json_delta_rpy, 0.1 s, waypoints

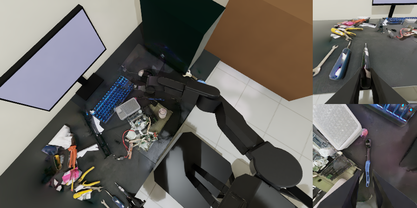R 594 -208 71, 5 20 -98, 54 -83 -14, 29. L 282 356 16, 94 0 -35, -1 -100 -1, 21. Camera 381 -26 961, 15 -19 -97, -78 -63 0

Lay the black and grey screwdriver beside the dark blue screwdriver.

{"right": {"position": {"x": 1.4, "y": -4.2, "z": 0.0}, "rotation": {"roll": -0.5, "pitch": -0.3, "yaw": 0.5}, "grip": 0.30}, "left": {"position": {"x": 4.6, "y": -1.6, "z": -1.0}, "rotation": {"roll": -0.3, "pitch": -0.3, "yaw": 0.0}, "grip": 0.00}}
